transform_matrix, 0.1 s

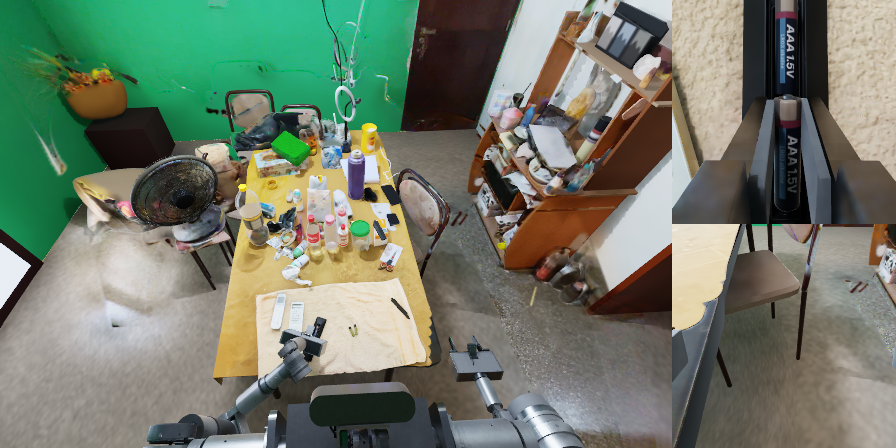R 366 -436 72, 92 -2 -38, -2 -100 1, 80. L 414 131 47, 44 -18 -88, -37 -93 0, 9. Camera -63 36 1266, 66 -2 -75, -5 -100 -2
right matrix: 0.381 -0.017 0.924 0.366 0.006 -1.000 -0.021 -0.436 0.924 0.013 -0.381 0.072; gripper: 0.080
left matrix: 0.815 -0.373 0.443 0.414 -0.325 -0.928 -0.183 0.131 0.479 0.005 -0.878 0.047; gripper: 0.009

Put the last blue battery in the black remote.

right matrix: 0.383 -0.017 0.924 0.365 0.007 -1.000 -0.021 -0.436 0.924 0.015 -0.382 0.070
left matrix: 0.814 -0.374 0.444 0.414 -0.325 -0.927 -0.184 0.131 0.481 0.005 -0.877 0.047; gripper: 0.000
